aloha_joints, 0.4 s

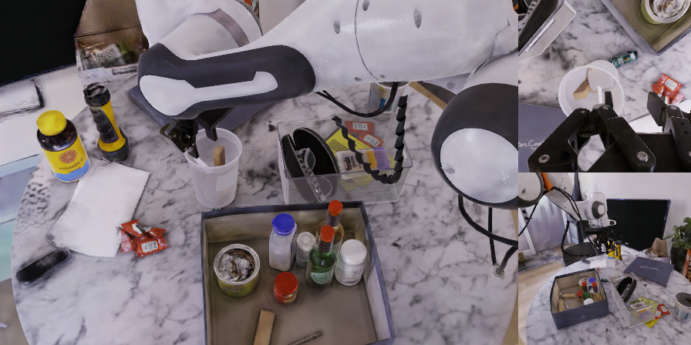R joints 4 41 7 -78 -9 117 1, 715 111 230, -4 -6 -100, -22 97 -6, 46. Camera 161 421 953, 48 -38 -79, -62 -78 0
[0.078, 0.711, 0.126, -1.360, -0.166, 2.049, 0.018, 0.52]

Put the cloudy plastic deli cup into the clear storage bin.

[0.100, 0.842, 0.111, -1.184, -0.191, 1.990, -0.001, 0.53]
